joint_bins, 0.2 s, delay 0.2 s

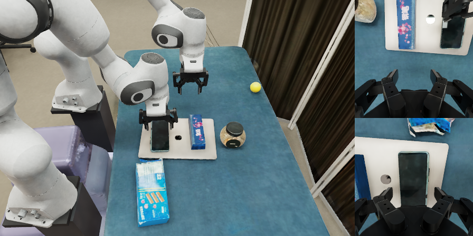R joints 53 9 -15 -150 6 158 77, 349 14 69, 1 0 -100, -100 -2 -1, 85. L joints -19 3 6 -140 0 143 31, 473 143 144, 0 0 -100, -100 -3 0, 66. Camera 406 -640 847, 1 67 -74, 100 -2 0

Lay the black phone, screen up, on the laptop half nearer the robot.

128 124 128 128 125 124 130 254 128 128 128 128 128 128 128 199
